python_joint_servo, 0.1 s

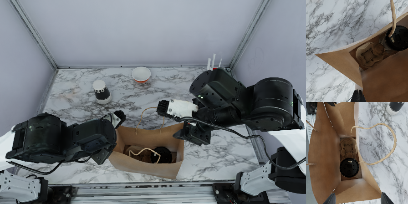R joints 64 91 129 -94 -3 -12, 128 -114 385, 21 53 -82, 97 -25 8, 55. L joints -77 89 107 -85 -19 -32, 121 96 300, 40 -28 -87, -65 -76 -6, 2. Camera -85 -34 827, 56 -2 -83, -2 -100 1
right.servo_j([1.124, 1.584, 2.249, -1.643, -0.046, -0.208])
right.gripper.move(0.055)
left.servo_j([-1.348, 1.559, 1.866, -1.484, -0.326, -0.557])
left.gripper.move(0.002)

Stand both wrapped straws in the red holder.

right.servo_j([1.226, 1.637, 2.215, -1.604, -0.076, -0.125])
left.gripper.move(0.000)
